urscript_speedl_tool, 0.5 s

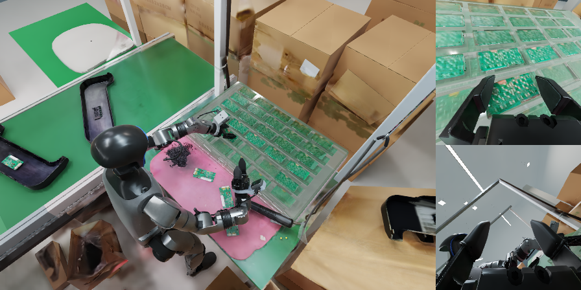R 79 772 435, -7 -78 62, 29 58 76, 67. L 60 914 689, 78 57 28, 43 -17 -88, 70. Camera 1000, 0 83 56, 100 0 0

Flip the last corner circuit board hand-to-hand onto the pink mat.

speedl(in_tool([0.000, 0.000, 0.000, 0.00, 0.00, 0.00]), a=5) # right
rq_move(44) # right
speedl(in_tool([-0.006, -0.016, -0.003, 0.05, -0.07, -0.03]), a=5) # left
rq_move(37) # left
